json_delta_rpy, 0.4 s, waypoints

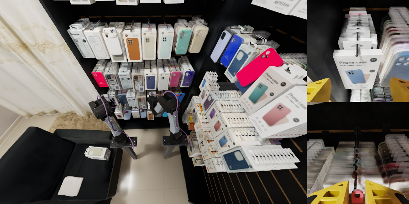R 433 -32 401, 99 1 -17, 1 -100 1, 13. L 389 396 387, 94 6 -33, 7 -100 0, 61. Camera -256 -7 1181, 61 -3 -80, -4 -100 2

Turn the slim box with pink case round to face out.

{"right": {"position": {"x": -5.8, "y": 0.5, "z": -2.5}, "rotation": {"roll": -0.3, "pitch": 0.4, "yaw": -0.6}, "grip": 0.00}, "left": {"position": {"x": 0.2, "y": -0.5, "z": 0.2}, "rotation": {"roll": -0.1, "pitch": -0.1, "yaw": -0.2}}}
